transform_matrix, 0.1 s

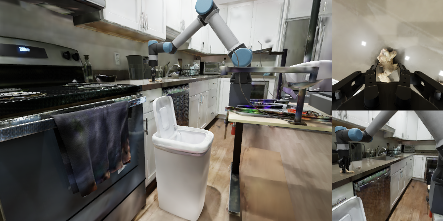R 673 94 22, 0 0 -100, 34 -94 0, 40. Camera 40 1386 87, 37 -90 -23, -93 -37 -1
matrix: 0.940 0.340 -0.003 0.673 0.340 -0.940 0.000 0.094 -0.003 -0.001 -1.000 0.022; gripper: 0.040

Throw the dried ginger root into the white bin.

matrix: 0.940 0.340 -0.001 0.673 0.340 -0.940 0.000 0.094 -0.001 0.000 -1.000 0.024; gripper: 0.000
